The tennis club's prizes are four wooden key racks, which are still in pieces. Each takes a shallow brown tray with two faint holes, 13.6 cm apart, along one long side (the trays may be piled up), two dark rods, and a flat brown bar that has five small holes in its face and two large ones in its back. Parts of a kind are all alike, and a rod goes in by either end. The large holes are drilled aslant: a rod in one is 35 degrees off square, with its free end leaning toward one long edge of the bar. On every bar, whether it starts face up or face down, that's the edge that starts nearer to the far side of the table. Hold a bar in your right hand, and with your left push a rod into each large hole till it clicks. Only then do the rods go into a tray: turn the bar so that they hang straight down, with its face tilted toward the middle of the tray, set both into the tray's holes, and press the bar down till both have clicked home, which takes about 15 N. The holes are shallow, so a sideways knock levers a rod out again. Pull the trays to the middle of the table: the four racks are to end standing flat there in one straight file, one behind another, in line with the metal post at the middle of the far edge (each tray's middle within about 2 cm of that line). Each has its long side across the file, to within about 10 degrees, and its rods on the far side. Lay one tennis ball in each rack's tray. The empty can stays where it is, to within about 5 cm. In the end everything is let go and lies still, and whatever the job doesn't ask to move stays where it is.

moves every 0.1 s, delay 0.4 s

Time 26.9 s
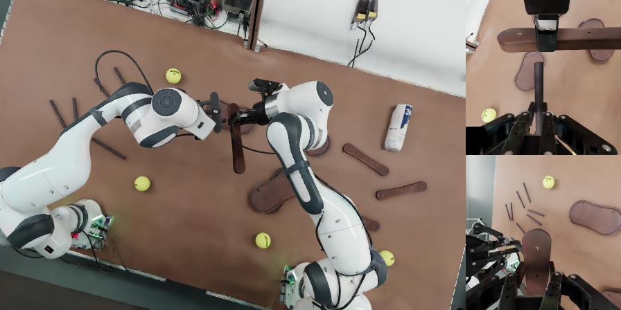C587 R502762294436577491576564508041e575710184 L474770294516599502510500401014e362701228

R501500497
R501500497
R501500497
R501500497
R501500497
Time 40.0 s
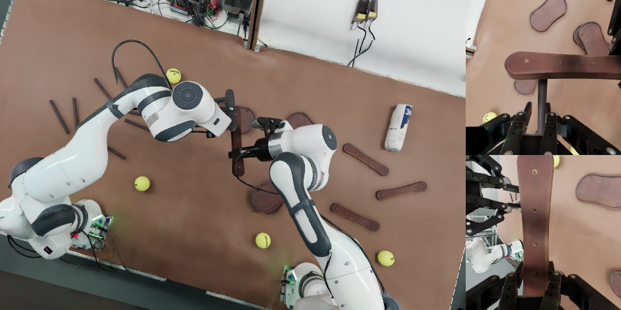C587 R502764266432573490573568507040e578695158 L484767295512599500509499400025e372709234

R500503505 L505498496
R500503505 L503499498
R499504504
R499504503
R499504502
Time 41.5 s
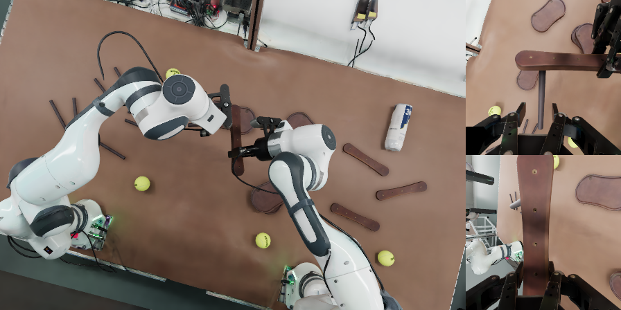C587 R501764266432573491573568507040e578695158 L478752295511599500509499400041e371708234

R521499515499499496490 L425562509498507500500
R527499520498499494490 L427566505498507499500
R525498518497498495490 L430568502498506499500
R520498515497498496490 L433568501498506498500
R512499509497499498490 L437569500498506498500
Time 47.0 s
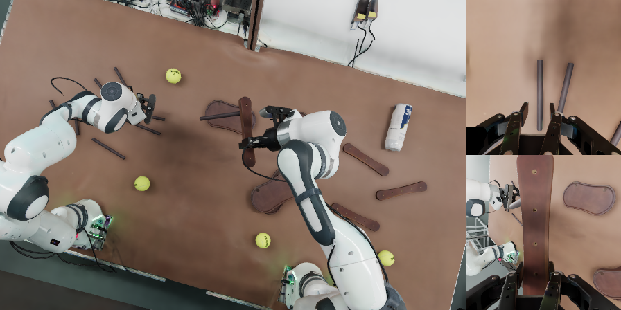C587 R511764274438578490577563507040e579698164 L397845317499600499480499402037e351703241

L505522502
L504517502
L503513502
L503509501
L502507501
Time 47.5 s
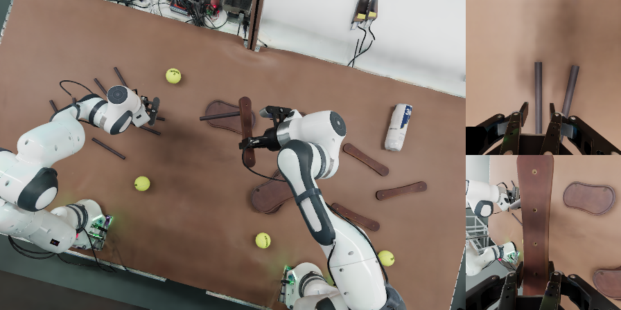C587 R511764274438578490577563507040e579698164 L399855317500600499479499402037e355707246

L502506501
L501505501
L501504501
L501504500
L501502500
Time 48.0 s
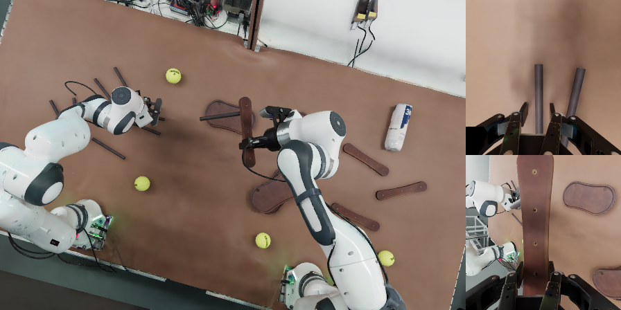C587 R511764273438578490577563507040e579698164 L400860317500600499479499402037e357710250

hold
hold
hold
hold
L500500500501499500464
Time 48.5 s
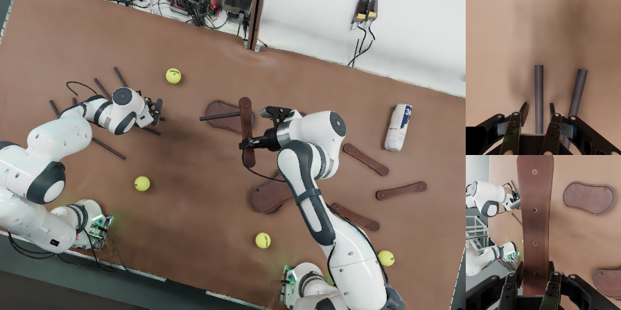C587 R511764273438578490577563507040e579698164 L400862317500600499479499402037e357711250

L500500500501499500464
L499500499500499500465
L499500499500500500481
L499500499500500500487
L498500499500500500487
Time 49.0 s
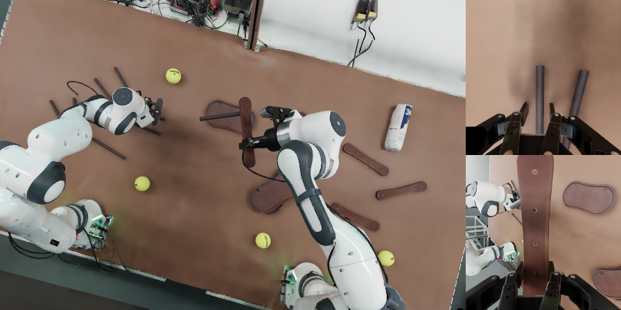C587 R511764273438578490577563507040e579698164 L401861317499600500480499402028e357711250

L498500499500500500487
L499500499
L498500499
L499500499
L499500499
L500488498
L501476497
L510451491500499498490
L518429484500498497490
L531416471499496496490
L540412461499495494490
L549419452498493492490
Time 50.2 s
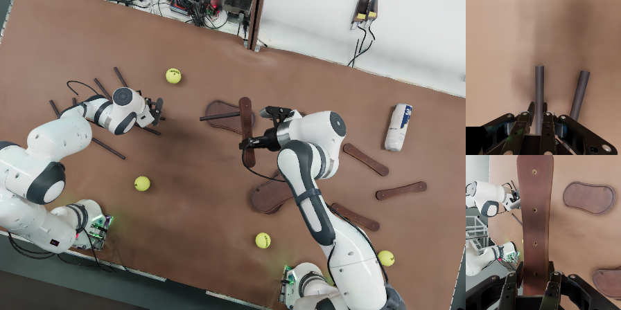C587 R511764273438578490577563507040e579698164 L401860318500600500480500402014e357710249

L554428447497493491490
L557435445497492490490
L558439447497492490490
L559441448497492490490
L559440449496492490490
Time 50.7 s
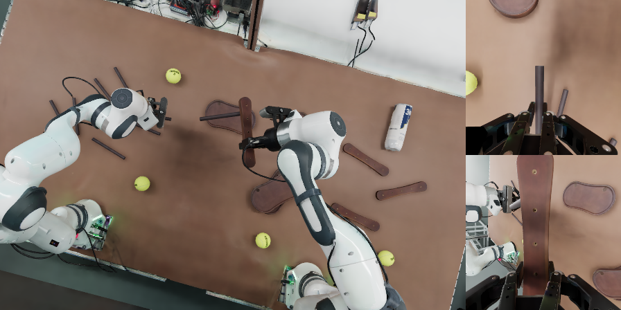C587 R511764273438578490577563507040e579698164 L415834311505600503485503401014e352700234

L560439449496493490490
L561437451495493490490
L563436452495493490490
L563436452495493490490
L563438454495493490490
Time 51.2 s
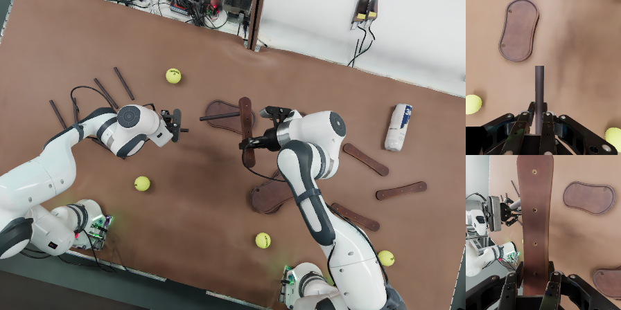C587 R511764273438578490577563507040e579698164 L438813293516599504494505400014e348694221

L563439455494494491490
L561444460494495492490
L560447466494496493490
L558455475494497494490
L558462482495498496490
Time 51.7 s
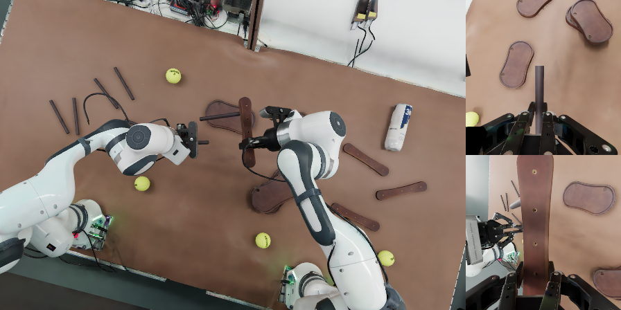C587 R511764273438578490577563507040e579698164 L461793278527596506504505400014e347693214

L550474491496499498490
L543482497497500499490
L530490500497501500490
L519493501497501501490
L511494500
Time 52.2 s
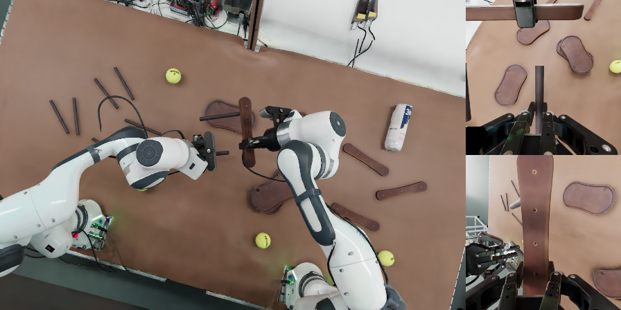C587 R511764273438578490577563507040e579698164 L481776267535593505510502400014e350693213

L507493499
L505493498
L504493498
L504494498
L504497499
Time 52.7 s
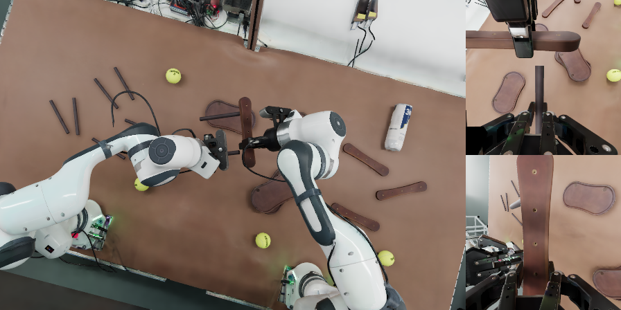C587 R511764273438578490577563507040e579698164 L488774267536593504510500400014e355696218

L503500499
L502502500
hold
hold
hold
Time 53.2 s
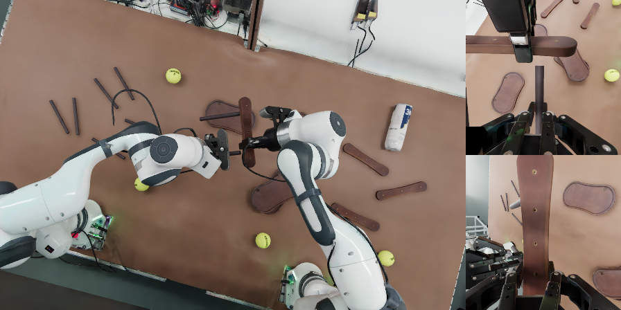C587 R511764273438578490577563507040e579698164 L489772266535594503509499400014e356696218

L499498500
L499498500
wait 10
L503500499500500498490
L508501499499500496490
L512500500499500496490
L515500500499500497490
L516500500
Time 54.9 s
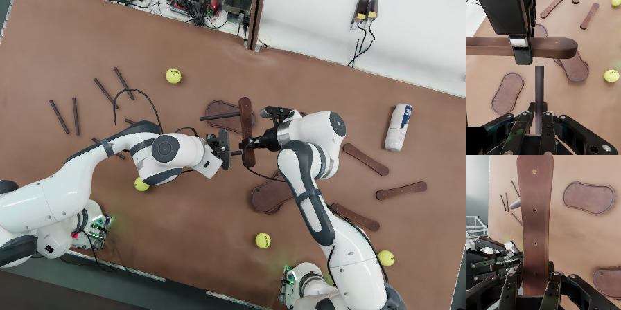C587 R511764273438578490577563507040e579698164 L490772266535594502509499400014e357696219

L518499501
L519500502
L519501502
L515502502
L512501502
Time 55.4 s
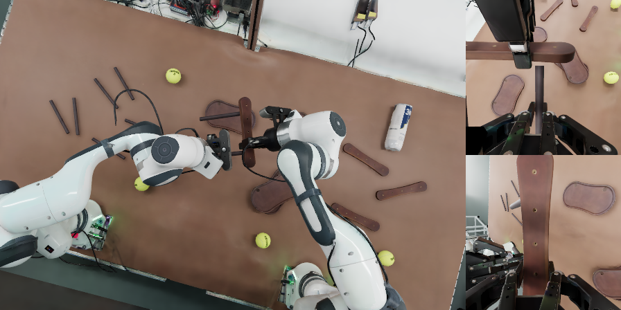C587 R511764273438578490577563507040e579698164 L491771266537593503509499400014e357696219

L507498502
L504494502
L503493502
L502491502
L504491502
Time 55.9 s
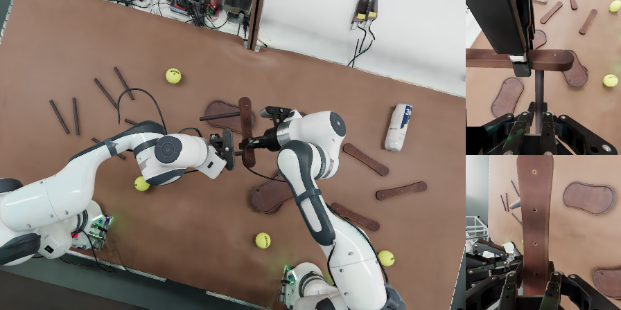C587 R511764273438578490577563507040e579698164 L494770266538593502509499400014e358697220

L505491502
L508492503
L512493503
L512494503
L513496503
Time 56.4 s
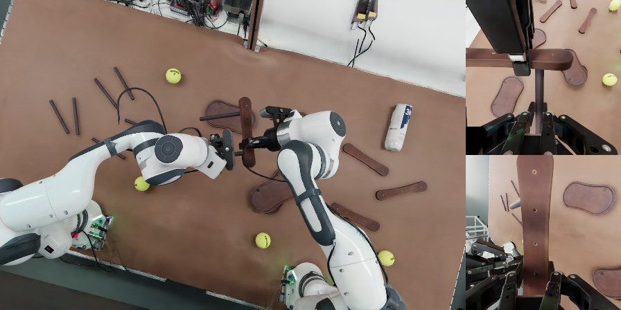C587 R511764273438578490577563507040e579698164 L494770266537593502509498400014e358697220

L514498503
L514498503
L514498503
L514498503
L514498503
L513498502
R498500498 L511497502
R498500498 L508497501
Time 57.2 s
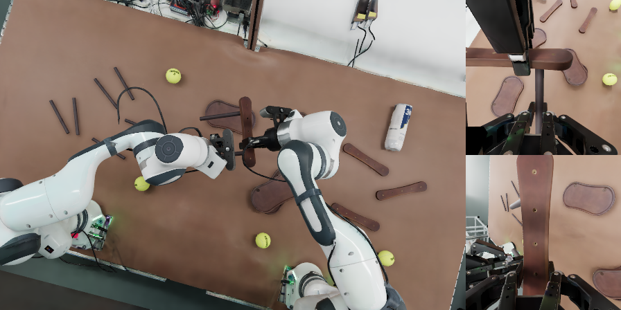C587 R511764274438578490577563507040e579698164 L494769266536593502509498400014e359697220

L502499499
R499500498
R498500498
R498500498
R498500498
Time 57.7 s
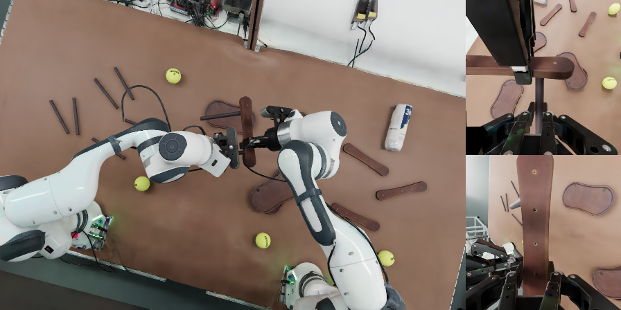C587 R512764274438578490577563507040e579698164 L497769267538593501509498400014e361698222

R498500498
R498500498
R498500498
R498500498
R491501496499499501490 L507495499500500497490
R484502495499499502490 L515490499501500495490
R483502495 L516490499501500495490
R484502496 L515491499500500495490
R484502496 L515491500500500495490
R484502496 L515491500500500495490
R484502496 L515491500500500495490
R484502496 L515491500500500495490
R485502496 L515491500500500495490
R490501497 L509494500500500497490
R495501498499500501490 L504498500500500499490
R498500499 L501499500
R498500499 L498500500500500500490
R499500499 L495501500
L492502499500500501490
R500500499 L490503499
L493502500
L496501500
L498500500
L498500500
L498500500
L498500501
L498500501
L498500501
L498500501
